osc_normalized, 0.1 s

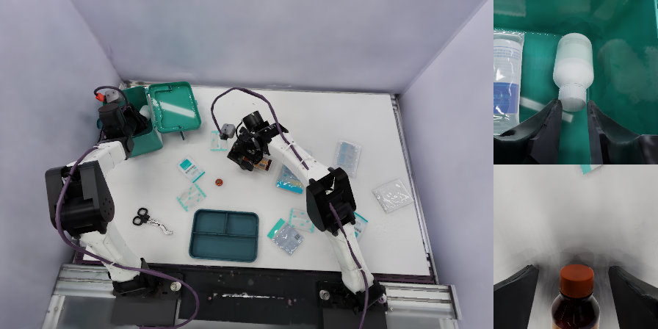R 438 33 18, 14 48 -87, 95 -32 -3, 67. L 545 430 78, 85 18 -49, 35 -90 27, 26. Camera 49 10 866, 39 2 -92, 5 -100 0

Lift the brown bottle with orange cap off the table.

[0.000, -0.002, -0.001, 0.000, 0.005, -0.003, 0.42, 0.000, 0.000, 0.000, 0.000, 0.000, 0.000, 1.00]
